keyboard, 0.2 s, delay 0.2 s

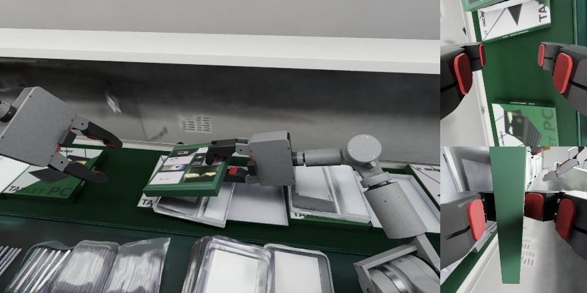R -47 538 505, -91 32 25, -28 -94 18, 2. L -388 519 503, 34 88 33, -27 43 -86, 106. Base. Head 0 42. Camera 715, 0 67 74, 100 0 0

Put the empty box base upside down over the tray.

R> d1 f18 s2 x2
